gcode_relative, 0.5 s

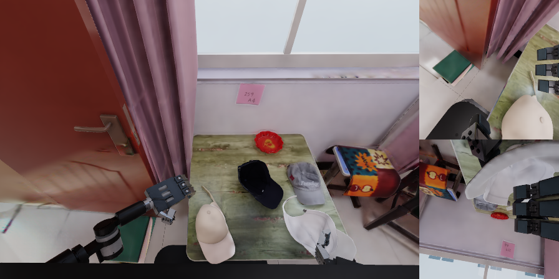R 256 -530 145, 85 -44 -29, -52 -79 -32, 58, tips -112 -60 134, -119 -124 136, -95 -144 136, -71 -163 128. L 389 168 214, -3 35 -93, 98 -19 -11, 114, tips -111 41 144, -162 176 127, -136 197 129, -110 216 121. Base. Camera 43 -2 1072, 66 1 -75, 1 -100 0

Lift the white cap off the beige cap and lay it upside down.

T1 G91 G1 X-25.1 Y1.6 Z2.9 A-0.4 B0.2 C-0.1 S67.7
T1 M100 (thumb) -0.1 3.3 2.1
T1 M100 (index) -7.3 -8.7 0.6
T1 M100 (middle) -7.2 -9.3 0.9
T1 M100 (ring) -6.7 -9.3 0.9
T2 G91 G1 X0.0 Y-0.8 Z1.6
